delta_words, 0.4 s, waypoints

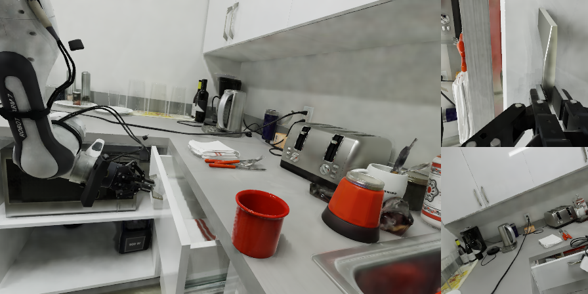R -173 329 664, 88 31 36, -29 95 -11, 15. Camera 250, 4 24 97, 99 -16 0

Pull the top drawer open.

R left 92 down 4 near 36 tipnear 1 tipleft 1 close 15
